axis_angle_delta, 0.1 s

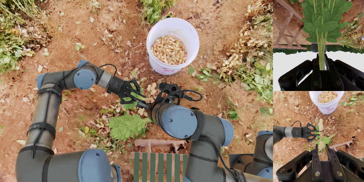R 319 97 493, 19 16 -97, -40 -89 -23, 26. L 370 116 324, -44 -86 -26, 89 -46 0, 19. Camera 270 158 1304, 14 -2 -99, -3 -100 1

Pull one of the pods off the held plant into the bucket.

right position: 0.4 0.4 -2.5; rotation: -0.67 0.54 0.50 0.2; gripper: 2.6
left position: 0.0 0.0 0.0; rotation: 0.41 0.34 0.85 0.1; gripper: 0.0
